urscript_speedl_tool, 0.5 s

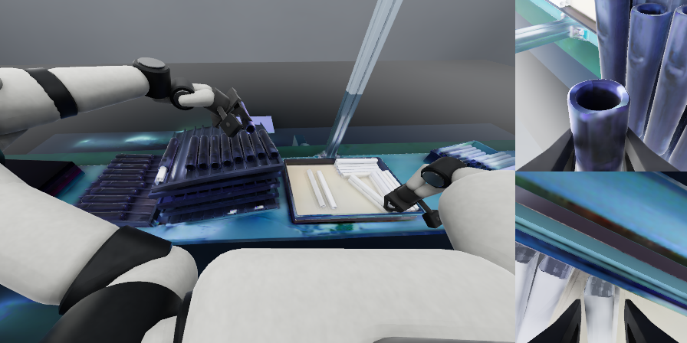R 492 531 334, 6 98 18, -89 13 -44, 28. L -36 266 466, 64 70 31, -69 70 -18, 29. Base. Camera 597, 0 72 69, 100 0 0

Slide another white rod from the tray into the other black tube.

speedl(in_tool([0.003, -0.004, 0.006, 0.01, 0.01, 0.00]), a=5) # right
rq_move(182) # right
speedl(in_tool([0.000, 0.000, 0.000, 0.00, 0.00, 0.00]), a=5) # left
rq_move(207) # left
set_base([0.000, 0.000, 0.000])
